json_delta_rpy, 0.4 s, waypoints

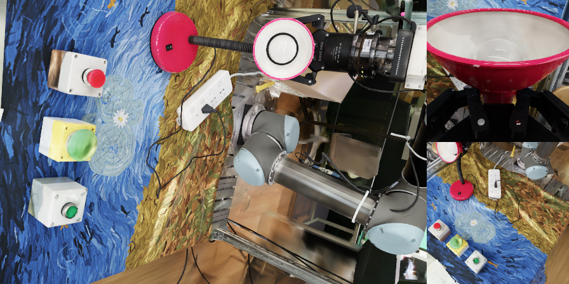R 379 -209 243, 11 5 -99, 19 -98 -3, 52. Camera 1089 -106 623, -81 15 -56, -58 -19 79

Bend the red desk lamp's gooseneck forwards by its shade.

{"arm": {"position": {"x": 45.8, "y": 6.6, "z": -3.9}, "rotation": {"roll": -4.1, "pitch": 27.9, "yaw": -0.8}, "grip": 0.14}}
